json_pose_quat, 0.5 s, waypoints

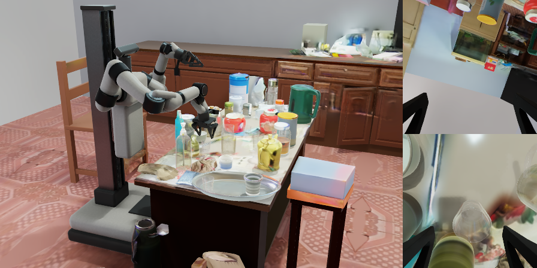R 373 79 86, 4 18 -98, 97 -25 0, 71. L 274 255 404, 93 1 -36, -13 94 -31, 89. Camera 1005 -1714 786, -32 88 -34, 94 34 0
{"right": {"position": [0.373, 0.079, 0.086], "rotation": [0.059, -0.788, -0.608, -0.074], "gripper": 0.071}, "left": {"position": [0.274, 0.255, 0.404], "rotation": [0.559, -0.144, 0.811, -0.094], "gripper": 0.089}}

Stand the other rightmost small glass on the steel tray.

{"right": {"position": [0.374, 0.072, 0.042], "rotation": [0.054, -0.793, -0.604, -0.066], "gripper": 0.072}}
